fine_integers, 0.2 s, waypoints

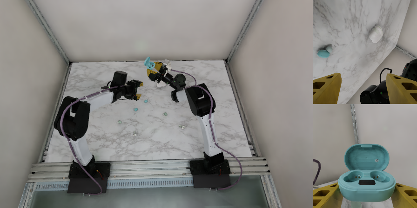R 521 -11 193, 48 82 30, 87 -47 -11, 58. L 427 50 102, 46 -62 -63, 67 -23 71, 53. Camera -147 -17 938, 50 -2 -87, -3 -100 1
52080,-1097,19295,-13165,-6577,-16760,5796,42736,4972,10248,19567,11288,1181,5306

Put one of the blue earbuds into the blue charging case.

52081,-1027,18831,-13263,-6605,-16679,1698,39962,6167,8163,21058,13333,1988,5420
